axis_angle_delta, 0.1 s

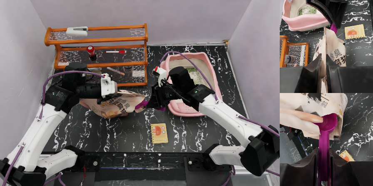R 217 -29 199, 21 80 -57, 69 -53 -50, 20. L 213 97 292, 19 -90 -39, -94 -6 -32, 6. Camera -166 10 934, 51 1 -86, 0 -100 -1

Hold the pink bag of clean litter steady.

right position: 0.3 -0.3 0.2; rotation: -0.61 0.05 0.79 4.2; gripper: 0.0
left position: -0.5 0.2 -0.9; rotation: 0.41 0.91 -0.02 3.1; gripper: 0.0
